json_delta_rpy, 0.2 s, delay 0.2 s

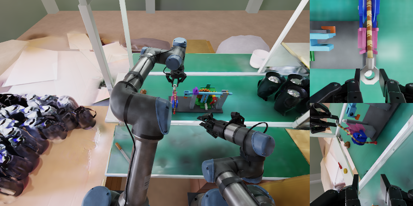R 360 -219 251, 69 46 -57, -40 -41 -82, 34. L 701 -112 186, -2 0 -100, 0 100 0, 30. Camera -85 -1 914, 65 2 -76, 3 -100 -1

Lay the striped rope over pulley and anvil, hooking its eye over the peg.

{"left": {"position": {"x": 1.9, "y": 0.6, "z": -3.8}, "grip": 0.00}}
